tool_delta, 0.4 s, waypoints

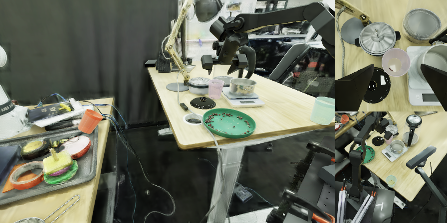R 234 204 743, -2 82 57, 100 0 4, 86. Camera 337, -1 48 88, 100 2 0

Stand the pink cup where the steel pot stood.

R483500558495500504501
